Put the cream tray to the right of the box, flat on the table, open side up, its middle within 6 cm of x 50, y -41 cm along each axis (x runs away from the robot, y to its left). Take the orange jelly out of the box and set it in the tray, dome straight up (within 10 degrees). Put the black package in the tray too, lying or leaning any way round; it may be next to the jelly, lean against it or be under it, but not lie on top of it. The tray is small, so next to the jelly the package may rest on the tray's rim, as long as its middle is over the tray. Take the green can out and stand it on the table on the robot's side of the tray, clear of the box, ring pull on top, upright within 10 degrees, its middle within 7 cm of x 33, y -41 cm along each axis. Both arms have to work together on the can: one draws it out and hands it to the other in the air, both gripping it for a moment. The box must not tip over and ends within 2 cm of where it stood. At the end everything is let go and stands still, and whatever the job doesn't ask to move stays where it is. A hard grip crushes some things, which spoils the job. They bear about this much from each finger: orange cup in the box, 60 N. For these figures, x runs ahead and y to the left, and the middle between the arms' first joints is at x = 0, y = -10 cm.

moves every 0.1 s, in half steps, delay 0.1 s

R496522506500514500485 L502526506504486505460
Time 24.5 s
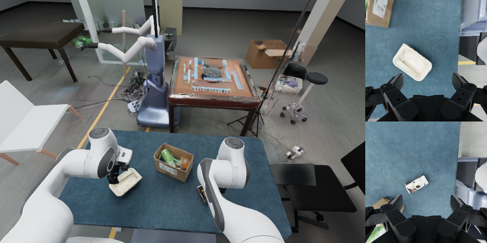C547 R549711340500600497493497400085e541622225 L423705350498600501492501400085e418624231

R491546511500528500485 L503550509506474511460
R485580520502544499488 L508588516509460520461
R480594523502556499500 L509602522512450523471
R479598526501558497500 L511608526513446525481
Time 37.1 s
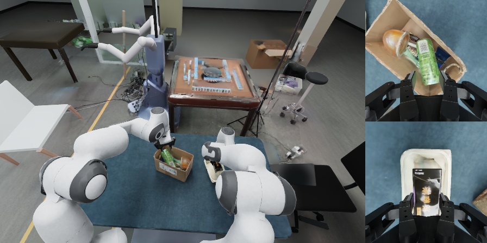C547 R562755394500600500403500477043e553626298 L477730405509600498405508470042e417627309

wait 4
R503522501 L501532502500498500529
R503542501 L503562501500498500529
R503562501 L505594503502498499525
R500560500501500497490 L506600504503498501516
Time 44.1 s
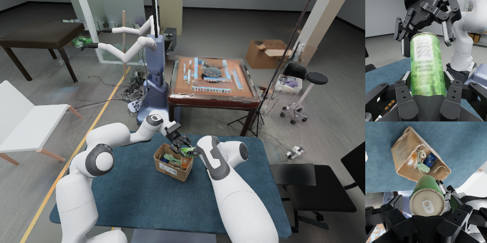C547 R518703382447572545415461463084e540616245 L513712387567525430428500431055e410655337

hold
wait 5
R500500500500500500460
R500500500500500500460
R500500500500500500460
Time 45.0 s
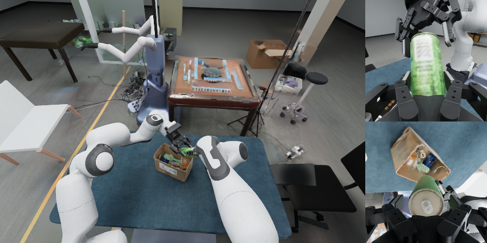C547 R518703382447572545415461463073e540616245 L513712387567525430428500431055e410655337

R500500500500500500460
R502500499500500500460
R502500499500500500460
R500500500500500500460
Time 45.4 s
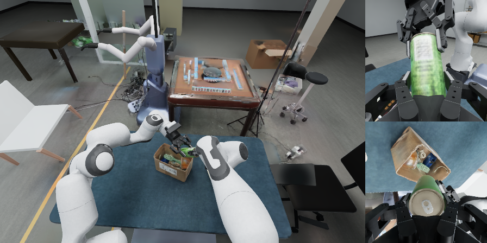C547 R518703382447572545415461463053e540616245 L513712387567525430428500431055e410655337

R500500500500500500460
R500500500500500500460
hold
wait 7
L500500500500500500526
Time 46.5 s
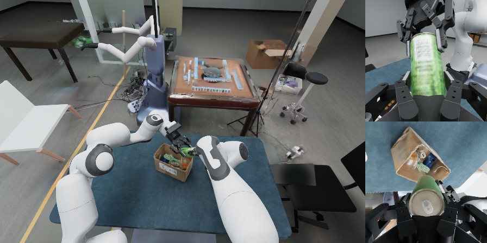C547 R518703382447572545415461463053e540616245 L513712387567525430428500431055e410655337

L500500500500500500526
L500500500500500500526
R501498504 L499504498501502502518
R499494504 L499504498501502502509
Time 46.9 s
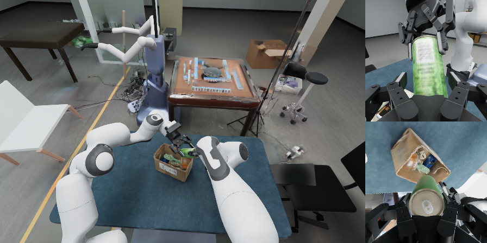C547 R518703381447572545415461463053e540616245 L513711387567525430428500431081e410655337

hold
hold
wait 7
L481494519
L462486538
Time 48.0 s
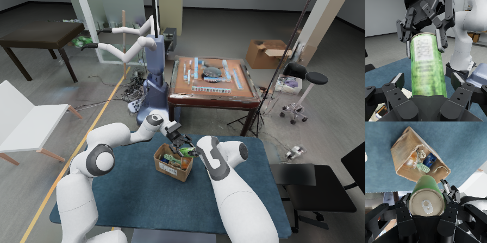C547 R518703382447572545415461463053e540616245 L512711388566526430427500431081e410657338

L440484560506502498500
L435488566514504498500
R518514484497492491490 L456510546533508498500
R536524467492486484490 L478530522549514496500
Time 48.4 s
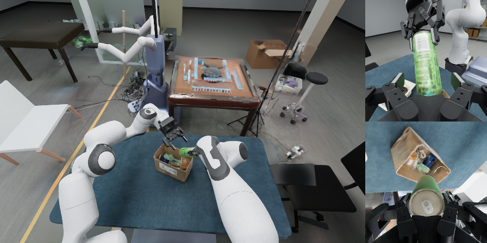C547 R518703381448573544415462462053e539616245 L501710399566531431426507433081e409659339

R565532441486476471490 L498542501558516496500
R581526427484470463490 L497544499558514496500
R587532419481470460490 L491548499555512494500
R585540419481470460490 L489548497555512494500
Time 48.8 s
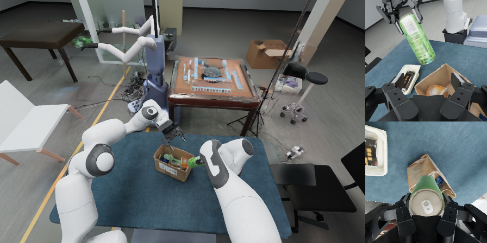C547 R534710368461588526417479448053e537617242 L499719401559557443420537453081e410651334

R578558424481470462490 L493548498557512494500
R575566429484472463490 L495546497558514496500
R569576435485474467490 L494550496555514494500
R567580440487476468490 L493558498555512494500
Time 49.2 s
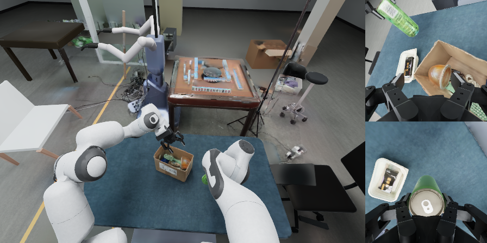C547 R549724354482598509426493433053e535617241 L498728402557574465418554482081e408641326

R555572450489480474490 L492572496542508494500
R548564459491484478490 L494578494528506497500
R536544469492488484490 L499566498514502498500
R530534475494490487490 L499552504
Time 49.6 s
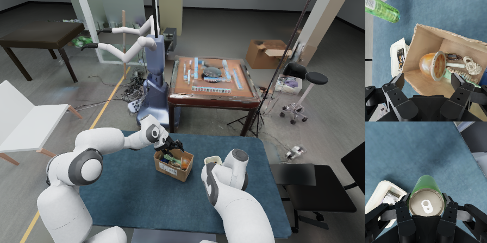C547 R557736346496600502434498425053e534617243 L497741401558579479419559498081e407638322

R516516486497494492490 L498524501
R508506493 L500506500
hold
R503500497
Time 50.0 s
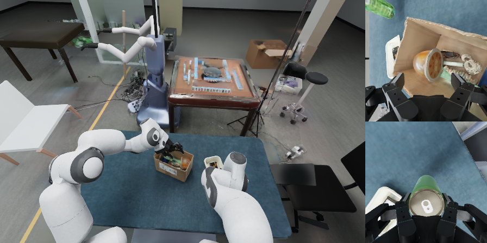C547 R560739344500600500436500423053e534617244 L497746402558579480419559499081e406640325

R503500497
R503500497
hold
hold
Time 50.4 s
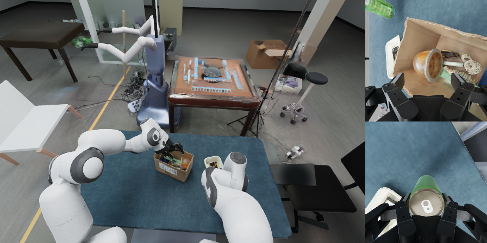C547 R561739344501600500436500423053e534617246 L496746402558579480419558499081e407641325

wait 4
R499520498 L515520493
R499542498 L530542488498500501500
R500554500 L540556487
R501550504 L535552493
R502534506 L524536496
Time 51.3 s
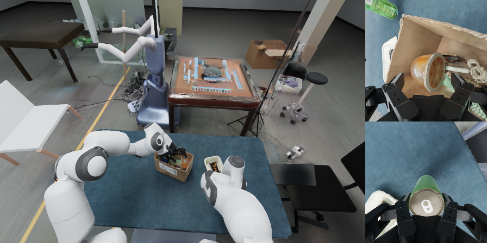C547 R560748343500600500436500423053e536616251 L503755399558579480419558498081e409644328

R501530504 L520530496
R501518502 L520530498
R501506502 L520530498
L513518500
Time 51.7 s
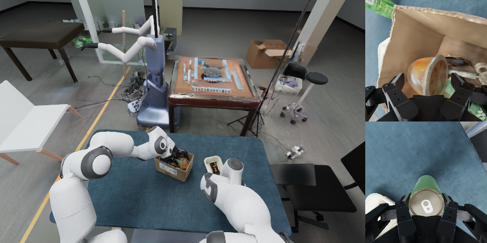C547 R561752343500600500436500423053e537615255 L507761397558579480419558498081e411647331

L505506503
L499500504
hold
hold
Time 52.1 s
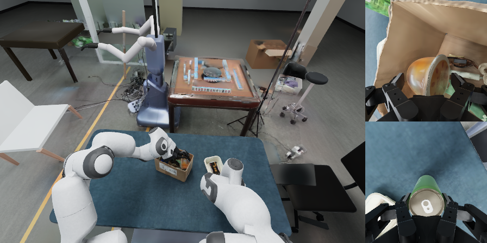C547 R561751343501600500436500423053e537615255 L508761397558579480419558498081e411648332

hold
hold
hold
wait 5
R500500500498500501531 L500500500500500500460
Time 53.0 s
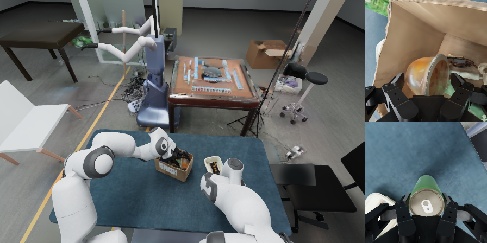C547 R561751343501600500436500423053e537615255 L508762398557579480419558498081e411648332

R500500500498500501531 L500500500500500500460
R500500500500500500531 L500500500500500500460
R501502497500500500525 L499500498500500500460
R501476496500500500517 L499500498500500500460
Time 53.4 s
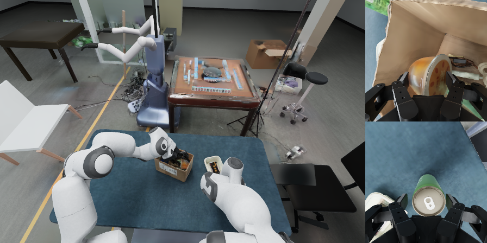C547 R560751343500600499436500423076e537616253 L508761398557579480419558498062e411648332

R500446500500500500509 L499500498500500500460
R493414504501498504500 L499500498500500500460
R486406509501496510500
R467422534506490530500 L494482500
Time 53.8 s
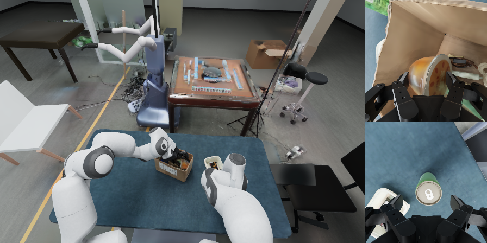C547 R560737345499600501437500422085e536616247 L508762397557579479419558498062e411647331

R449436557507482546500 L487464500
R440452573510478556500 L481444500
R440456574510478556500 L480438498
R438454575512480555500 L475422495
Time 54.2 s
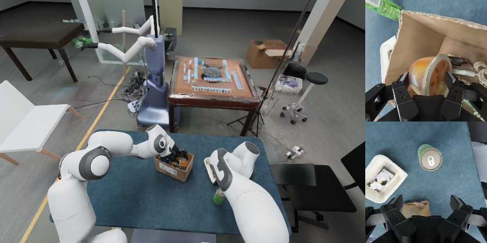C547 R549725358464593505451485414085e542616251 L504753398557580480418558498061e410642327

R438454573512480555500 L471406495
R438454575512478555500 L465386497
R440454574512478555500 L465382495
R443452576512478555500 L494388483497494484490
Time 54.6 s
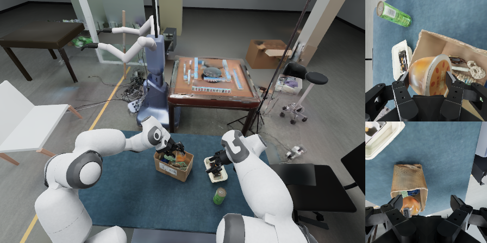C547 R536715372430571503473478406085e548616268 L498732397557580480418558498061e408632316

R442452574512480555500 L520392470495488472490
R452458564509482547500 L538418462497486465490
R458464558509484541500 L540434462498486469490
R470470542508488529500 L537450473498488473490
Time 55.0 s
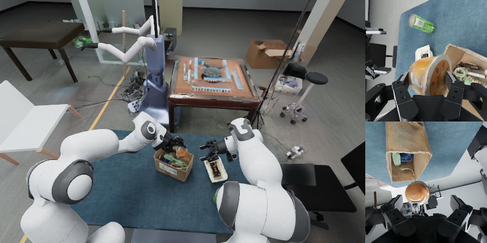C547 R525707385410543497493479403085e551620286 L504714391574565484433573489061e409625305

R477476533506492523500 L527460480498490482490
R490488516504496511500 L513478494499494490490
R496494506 L502490499
hold
